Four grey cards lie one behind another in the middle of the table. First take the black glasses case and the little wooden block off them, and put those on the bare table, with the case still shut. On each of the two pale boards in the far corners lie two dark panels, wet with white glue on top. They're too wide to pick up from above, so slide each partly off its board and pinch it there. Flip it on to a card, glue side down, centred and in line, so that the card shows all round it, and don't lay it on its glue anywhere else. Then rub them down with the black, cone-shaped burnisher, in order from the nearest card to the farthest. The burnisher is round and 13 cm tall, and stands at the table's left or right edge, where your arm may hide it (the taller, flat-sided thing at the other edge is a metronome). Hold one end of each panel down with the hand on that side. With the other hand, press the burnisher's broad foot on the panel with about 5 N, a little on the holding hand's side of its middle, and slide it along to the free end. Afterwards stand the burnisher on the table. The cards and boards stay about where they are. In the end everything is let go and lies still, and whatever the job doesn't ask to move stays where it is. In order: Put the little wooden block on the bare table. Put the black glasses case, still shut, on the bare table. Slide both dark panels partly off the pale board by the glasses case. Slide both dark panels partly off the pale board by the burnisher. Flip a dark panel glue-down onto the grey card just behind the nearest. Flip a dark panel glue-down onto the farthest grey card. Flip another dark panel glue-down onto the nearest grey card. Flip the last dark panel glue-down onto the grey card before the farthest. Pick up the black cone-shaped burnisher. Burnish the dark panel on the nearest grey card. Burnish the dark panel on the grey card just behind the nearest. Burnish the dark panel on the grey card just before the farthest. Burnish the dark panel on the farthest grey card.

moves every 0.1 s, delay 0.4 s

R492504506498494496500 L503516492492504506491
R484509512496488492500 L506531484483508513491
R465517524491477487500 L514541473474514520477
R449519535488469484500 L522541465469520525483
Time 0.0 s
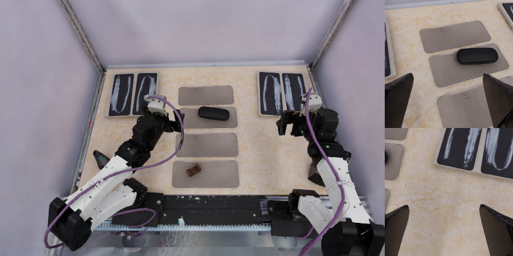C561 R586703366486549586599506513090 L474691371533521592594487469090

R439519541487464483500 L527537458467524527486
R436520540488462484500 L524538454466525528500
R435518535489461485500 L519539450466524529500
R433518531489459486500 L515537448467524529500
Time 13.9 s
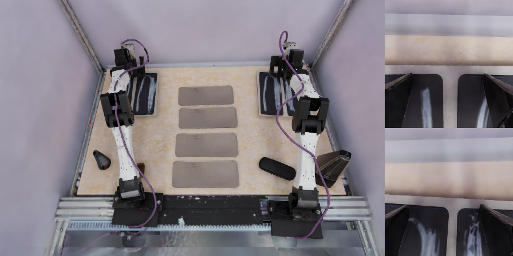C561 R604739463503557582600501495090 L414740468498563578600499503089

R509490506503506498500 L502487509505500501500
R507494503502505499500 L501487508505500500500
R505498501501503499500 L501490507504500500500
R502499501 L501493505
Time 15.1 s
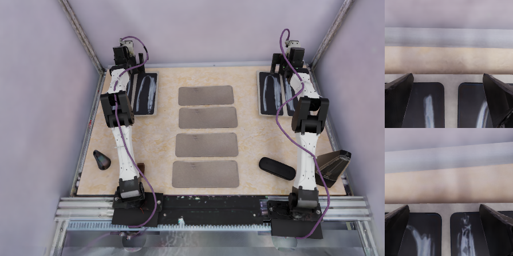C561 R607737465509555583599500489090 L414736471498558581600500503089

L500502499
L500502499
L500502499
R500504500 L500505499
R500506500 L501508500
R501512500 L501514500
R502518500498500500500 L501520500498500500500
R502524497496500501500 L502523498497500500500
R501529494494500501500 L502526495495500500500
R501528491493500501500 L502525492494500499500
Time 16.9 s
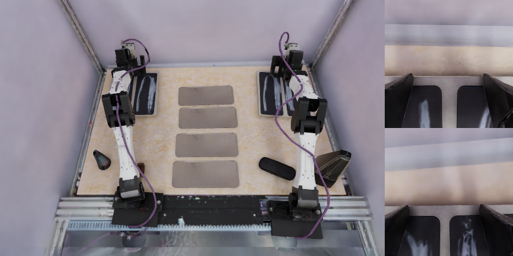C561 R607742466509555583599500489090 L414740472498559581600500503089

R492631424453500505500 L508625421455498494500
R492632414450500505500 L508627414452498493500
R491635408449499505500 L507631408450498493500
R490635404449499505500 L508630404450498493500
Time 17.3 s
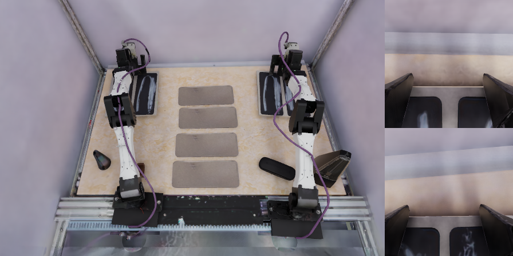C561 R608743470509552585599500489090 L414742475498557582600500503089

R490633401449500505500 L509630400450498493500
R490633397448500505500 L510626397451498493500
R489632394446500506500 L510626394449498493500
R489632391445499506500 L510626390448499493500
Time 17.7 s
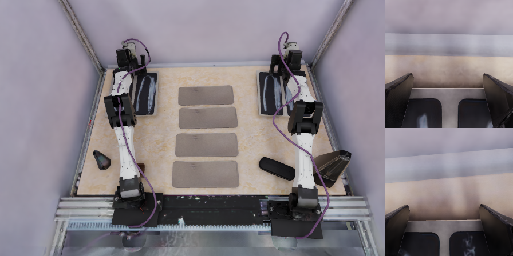C561 R608743470509551585599500489090 L414742475498556583600500503089

R489633390445499506500 L511625389447499493500
R489634389444499506500 L511625387447499493500
R489634388444500506500 L511625386446499492500
R489635387444500506500 L510625386446499492500
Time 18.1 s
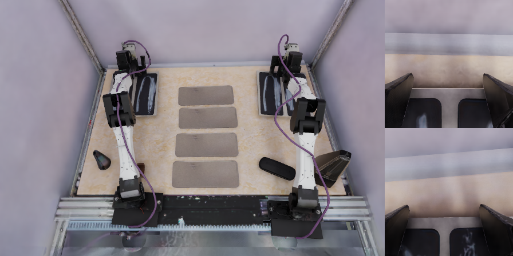C561 R607742469509549587599500489090 L414742474497553585600500503089

R489634388445500505500 L510624386446499492500
R490629393447500505500 L510619389448499493500
R490625394448500505500 L509613392450499493500
R491600410456499505500 L508590409458499494500
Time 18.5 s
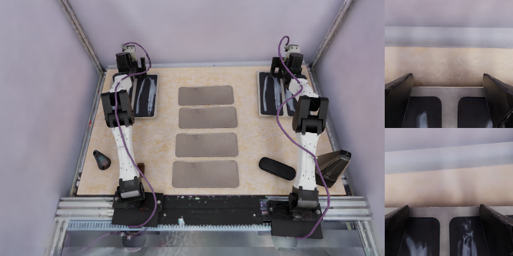C561 R607741465509549586599500489090 L415741471497553585600501503089

R492576425465499504500 L506566427467499495500
R494546446475499503500 L504538448476500497500
R497516468486500501500 L502511468486500498500
R498495476490499500500 L501493472489501499500
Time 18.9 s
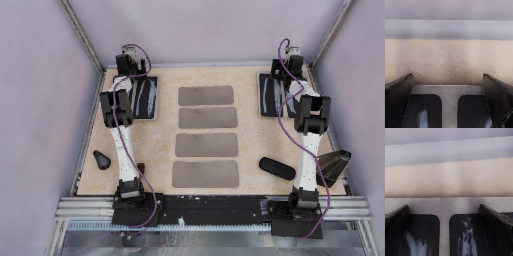C561 R607741462509548587599500489090 L415741468498552585600501503089

R499471482494499499500 L501472475493502501500
R505458471497490483464 L504461464498514517460
R511445464502480466464 L505448461507526533460
R515449444504472451460 L511452444512536545460
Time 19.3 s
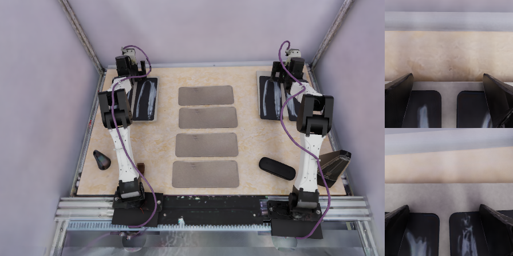C561 R607741458509550586599500489090 L416740464498554584600500502089

R518452436507466443474 L514454437516542552477
R517464426506465440480 L520462430518544555483
R514471424505464439492 L524467428519545556493
R510474423505464439500 L525468426521544555500
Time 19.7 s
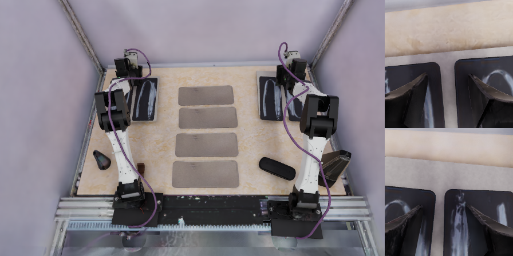C561 R608738447509556583599485499053 L417738452501560580599512490049

R506473423506464439500 L524469425522543554500
R502476422506466443500 L524473424522539550500
R499482421505469447500 L524479424521536546500
R497489435503477461500 L520486437516528535500
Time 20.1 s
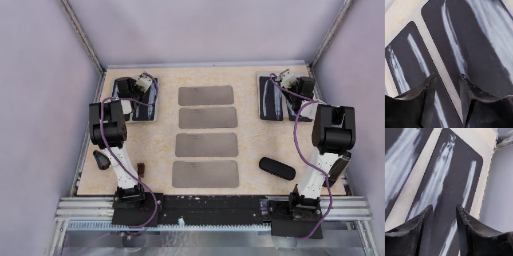C561 R614735419510553584575440529030 L423736424509558581572553455029

R497495449501484473500 L515492451512520525500
R497493476502489484500 L509490477509512515500
R497493491502493491500 L505491491507508509500
R497494499502495495500 L504492498505505505500
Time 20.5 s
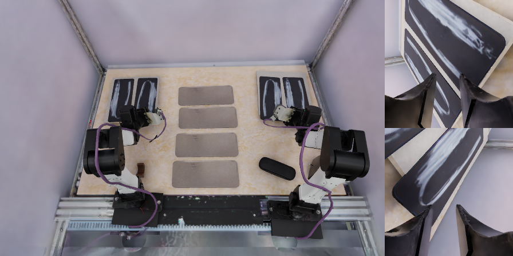C561 R616735387510550586521415548030 L431736392517553583518581444029

R496495500502496497500 L503492499504504503500
R496497499501497498500 L502494498503503502500
R496498498501497499500 L502495498503502501500
R496499498 L501496498502502501500
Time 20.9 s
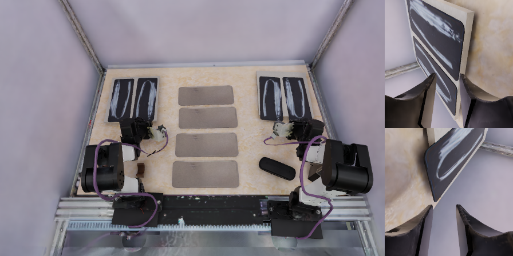C561 R616734381510549587508413548030 L433735387518551584504585447029

R498499498 L501498498
R499498500
hold
L500502499
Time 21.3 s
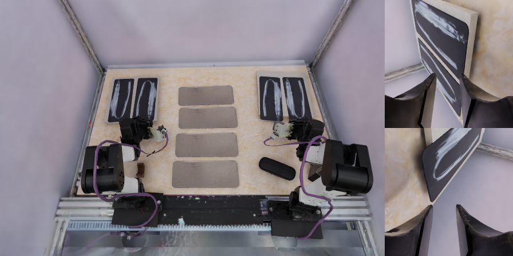C561 R616733381509548587505412547030 L433733387520549585501586450029

L500503499
L500502499
hold
hold
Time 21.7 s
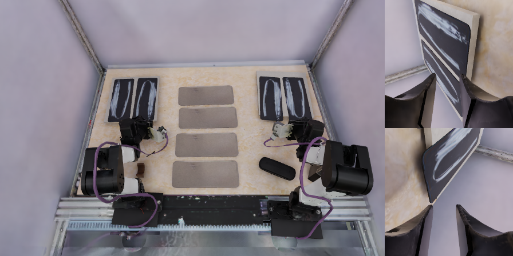C561 R615733381508547588504412547030 L434733387521548585500587451029

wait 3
R496498496498503504500 L496504499498492489505
R491495493496505507500 L493506497495484478505
R470488502498505514487 L488507497493474464515
R450485512500504519487 L484507497492467456512
R430493524500501525481 L479506498491462451520
R424499529500501528489 L478504500491460449513
R423505527497502529487 L478500502491459448520
R421509525495502529500 L479499504492459448513
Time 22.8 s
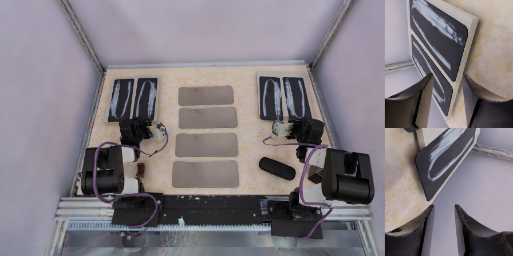C561 R608728382504546589511412545018 L433735385519549585529580448045

R419504524495502528500 L479497504493460449520
R417501524495502528500 L478497504494461450513
R416501520494502527500 L477496508496466457517
R415502516492502527500 L478496512499471464509
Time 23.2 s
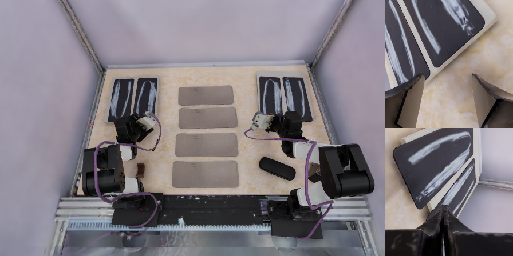C561 R584729389488546588527416548000 L428736385511549586573555459064

R414502512491501526500 L485507512499481476507
R413502510490501525500 L491516512500489486500
R413503506488501524500 L495519511500495493500
R413505502486500523500 L496517512501497497500
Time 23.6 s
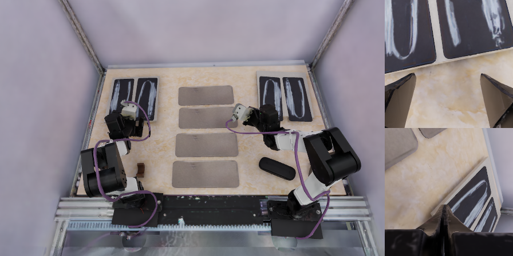C561 R557729395472546585544428553000 L420734386501550586598517490086

R412506497485500522500 L496510511502498499500
R412506494484499521500 L497505510
R411508490483499520500 L497500508
R411508488483498520500 L497497507
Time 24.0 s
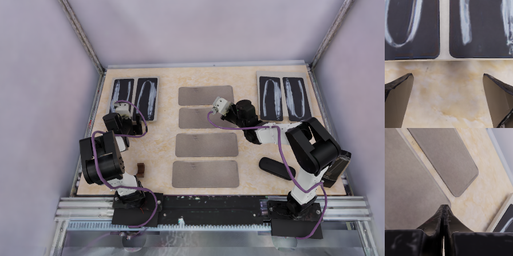C561 R528729398457543579557444561000 L418742387499555584600501501089

R411512483482498519500 L496496508
R412515479481497518500 L497496509
R413517475481496516500 L496494513503499500500
R414517474482495515500 L495492517504499500500
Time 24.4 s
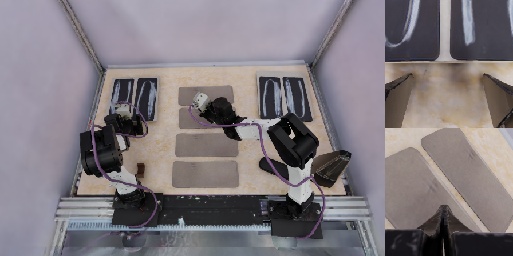C561 R497728397443541571564467570000 L418744389499554584600500502089

R430514478486496512500 L495492521504499501500
R445512483489496509500 L495491524504499501500
R469510489492498505500 L496491525504499501500
R483507494495499502500 L496492524503499501500
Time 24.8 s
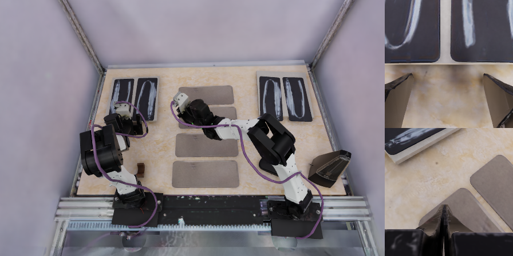C561 R470730391433540563564488576000 L418744389499554584600500502089

R491505496496500501500 L495493524503498501500
R492505496 L495490527504498501500
R492504496 L494488529505499501500
R492504496 L494489528505499501500
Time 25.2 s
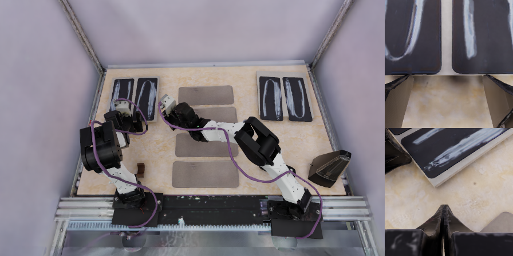C561 R458732388428538558562499579000 L418744392499554584600499501089

R494505496 L495490524504499501500
R495506495 L496492521503499501500
R497505496 L497492518503499501500
R499502499 L497493517503499501500
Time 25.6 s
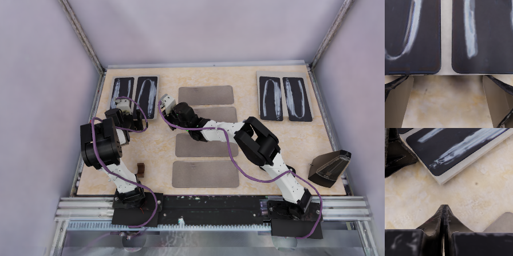C561 R458732388428539557562500578000 L417745395499555583600499502089

R500498501 L497493516504499501500
R501497502 L497492515504499501500
R501497502 L497493515504499501500
R501497502 L497493515504499501500
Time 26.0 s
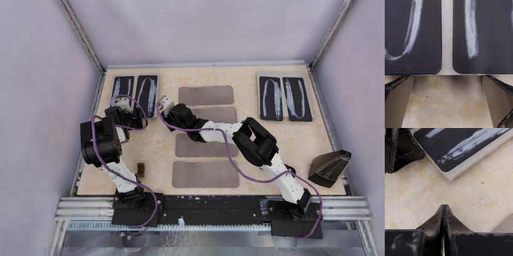C561 R456734386428540556561501579000 L417745397499556583600499502089

R501497502 L497493515504499501500
R501498502 L497493514503499501500
R501498502 L498493511503499501500
R501497502 L497493511503499501500
R501498502 L498493510503499501500
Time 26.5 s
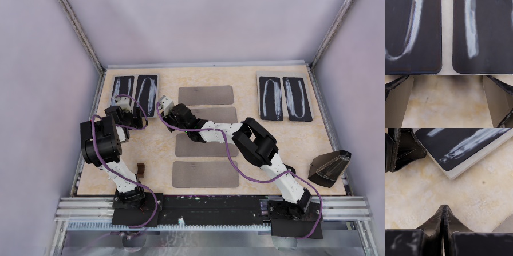C561 R456734386428540556561501579000 L417745398499555583600499502089

R501498502 L498493508503499501500
R501498502 L498493506503499501500
R500498501 L498493504503499501500
R501498501 L498493504503499501500
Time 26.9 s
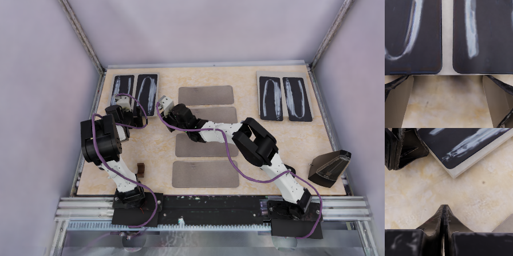C561 R456734386428540556561501579000 L417745399499555583600499502089

R501498501 L498493504503499501500
R500498501 L498494504503500501500
R500498501 L498494504
R500498501 L498494504
R500498501 L498494504
R500498501 L498494504
R500498501 L498494503
R500498501 L498494503
R500498501 L498495503
R500498501 L498496502
L499497502
L499497501
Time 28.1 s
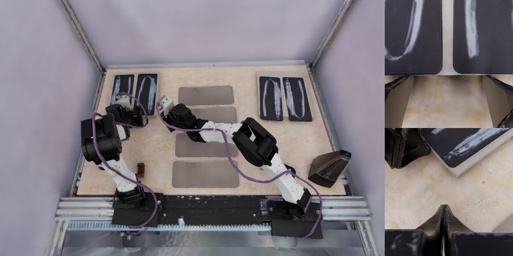C561 R456734386428540556561501579000 L417745400499555584600499502090

hold
hold
hold
L501502494497500499500
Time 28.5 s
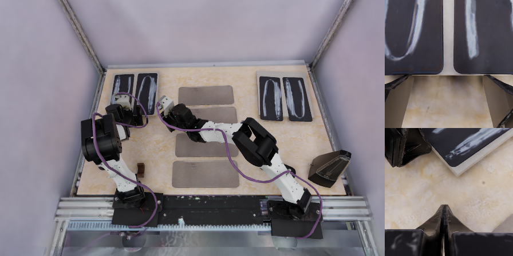C561 R456734386427540556561501579000 L417744401498553585600499502090

L503505489495500499500
L503494486494500498500
L503483483493500498500
L501473497493499498500
L500476509491499498500
L501504526483499496500
L502530535477498494500
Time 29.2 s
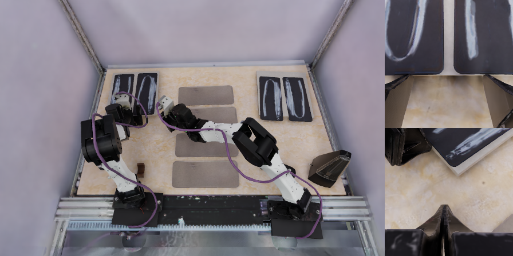C561 R456734386427540556561501579000 L416741401498552586600500502090

R500500500 L506551544472499492500
L508562544469499492500
R497505504500500499500 L508559544469498493500
R494509509 L509553545471498494500
